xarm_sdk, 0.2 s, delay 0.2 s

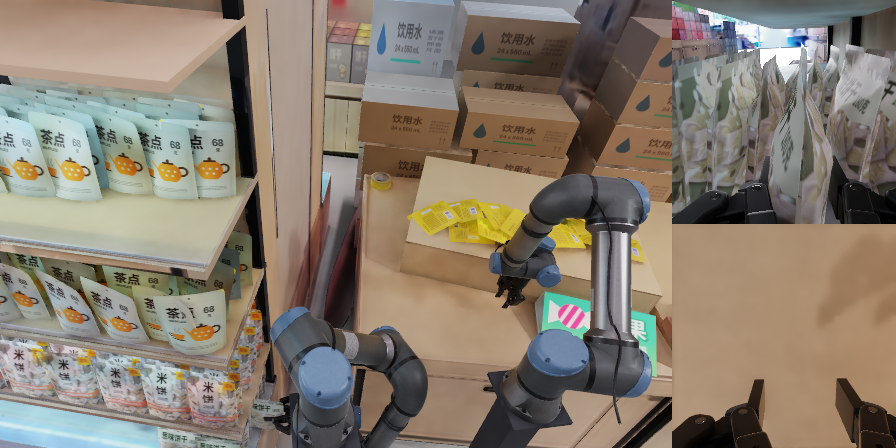R 487 -491 -102, -1 22 -98, 100 5 0, 50. L 243 426 -301, 22 97 -10, 97 -22 -3, 36. Camera -501 368 1165, 76 -14 -64, -14 -99 5
right.set_servo_cartesian([486.5, -490.8, -101.6, 180.0, -12.7, 93.1])
right.set_gripper_position(483)
left.set_servo_cartesian([243.0, 426.5, -301.3, -163.5, -83.9, 60.7])
left.set_gripper_position(348)

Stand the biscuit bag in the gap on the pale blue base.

right.set_servo_cartesian([486.6, -490.9, -101.6, 179.9, -12.7, 93.0])
right.set_gripper_position(487)
left.set_servo_cartesian([249.9, 451.4, -302.8, -161.9, -84.0, 59.1])
left.set_gripper_position(343)
